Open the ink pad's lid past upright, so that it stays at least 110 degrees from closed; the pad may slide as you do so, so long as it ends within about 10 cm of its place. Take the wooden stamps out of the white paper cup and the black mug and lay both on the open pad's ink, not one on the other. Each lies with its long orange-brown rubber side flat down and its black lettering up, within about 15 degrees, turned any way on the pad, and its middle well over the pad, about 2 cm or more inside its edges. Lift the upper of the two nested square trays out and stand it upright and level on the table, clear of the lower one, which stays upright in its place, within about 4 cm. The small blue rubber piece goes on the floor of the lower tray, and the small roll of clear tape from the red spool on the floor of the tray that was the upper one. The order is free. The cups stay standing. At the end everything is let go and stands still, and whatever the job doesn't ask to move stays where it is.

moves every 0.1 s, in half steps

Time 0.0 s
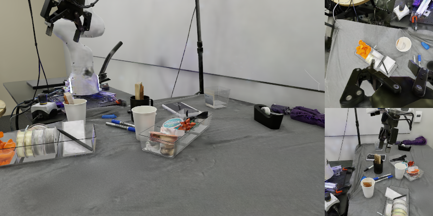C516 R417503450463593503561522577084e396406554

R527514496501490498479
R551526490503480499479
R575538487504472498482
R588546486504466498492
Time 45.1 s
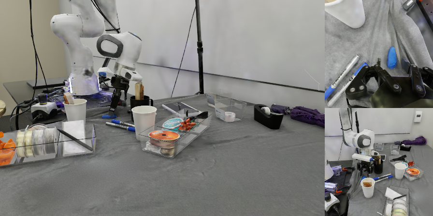C516 R440582505467594494485501599057e420415532

hold
hold
R499496502500500500460
R499492502500500500460
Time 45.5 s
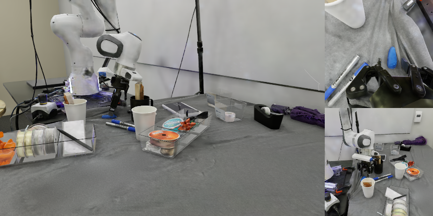C516 R440582505467594494485501599050e420416532

R499492502500500500460
R499492502500500500463
R499492502500500500472
R499492502500500500481
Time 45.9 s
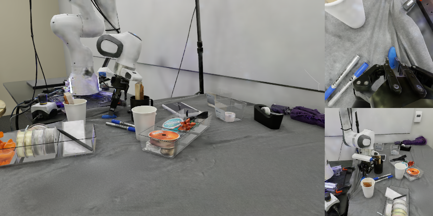C516 R440582505467594494485501599013e420415532

R499492502500500500490
R499492502
R499492502
R498492503
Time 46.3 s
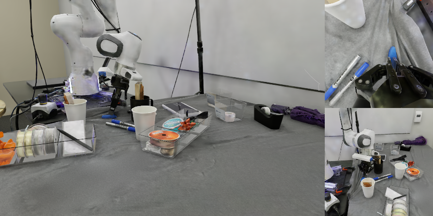C516 R441581504467594494486501599008e419415533

R496476507
R491460511
R489418510
R490380508
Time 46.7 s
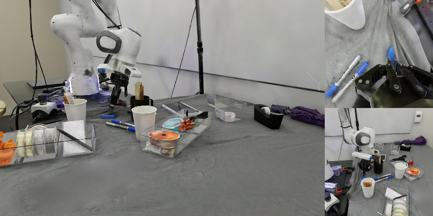C516 R441576505467594496487499599008e415412539

R491350506
R490332505
R487372506496496502500
R486420507
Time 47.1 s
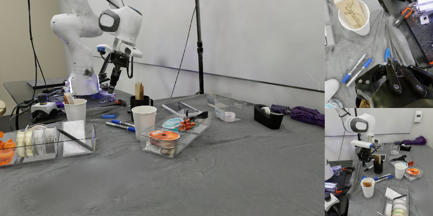C516 R441555505468594495486500599008e402406558

R486466510
R487494508
R491504506
R496504502
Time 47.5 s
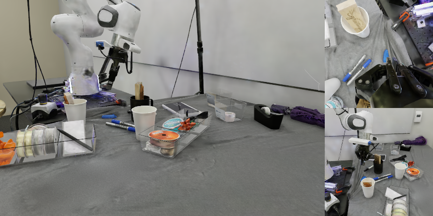C516 R440553506467594494485500599008e398405563

hold
R500500496
R500500496
R503500495
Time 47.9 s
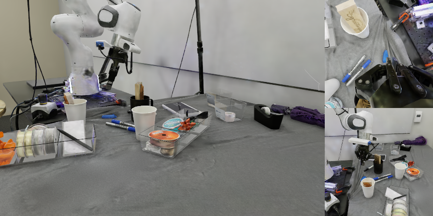C516 R439553506466594495485500599008e398405563

R503500495
R505500496
R505500496
R504500498
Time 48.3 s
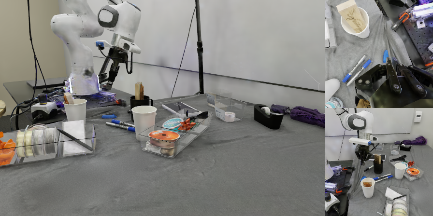C516 R439553506466594495485500599008e398405563

hold
hold
hold
hold
hold
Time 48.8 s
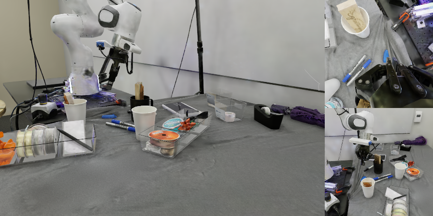C516 R440553506466594495485500599008e399406562

R499530502498508492540
R499560502498514484540
R500582500500518478540
R496590502501516479540
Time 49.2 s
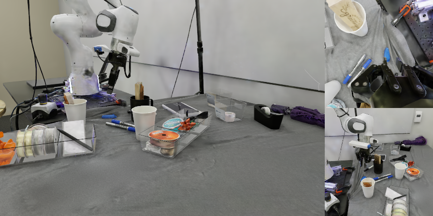C516 R440559506472596497491501600032e402406558

R494582501500514481533
R496558500500508486525
R497546501499508487516
R498538499498506489508
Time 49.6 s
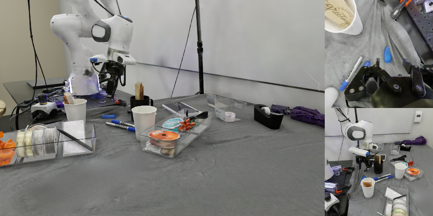C516 R440568506477597500497499600061e407408549

R498534499498506489500
R497532501498504489500
R496530502498504489500
R496528502497504491500
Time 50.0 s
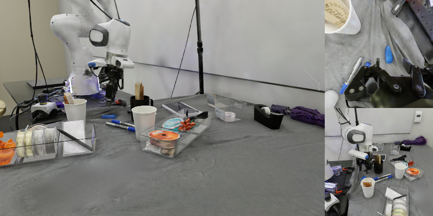C516 R440572505480598501501499600061e409409544

R498526503497504491500
R498524503499502490500
R498518503498502492500
R498512503498500492500
